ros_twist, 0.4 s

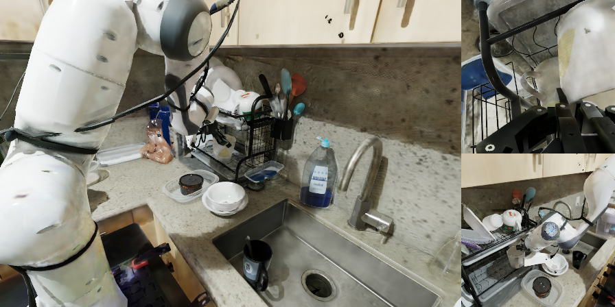R 636 266 189, 66 -18 -73, 45 87 19, 9. Camera 8 -404 562, 63 66 -41, 73 -69 2

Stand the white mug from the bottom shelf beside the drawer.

twist: {linear: {x: -0.236, y: 0.132, z: 0.012}, angular: {x: 0.00, y: 0.00, z: 0.46}}
gripper: {position: 0.000}
